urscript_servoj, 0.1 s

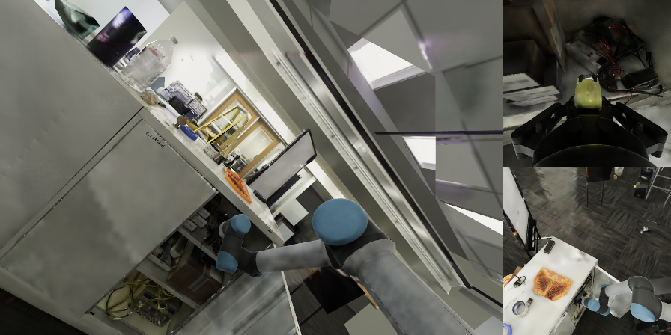R joints -204 -8 69 -188 -107 22, 787 -278 -245, 41 -50 -77, -78 -63 0, 41. Camera 421 432 184, 59 -81 -5, -53 -43 73
servoj([-3.5535, -0.1324, 1.2009, -3.2784, -1.8704, 0.3814])
rq_move(131)

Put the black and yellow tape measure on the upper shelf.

servoj([-3.5620, -0.1089, 1.1525, -3.2533, -1.8655, 0.3737])
rq_move(250)
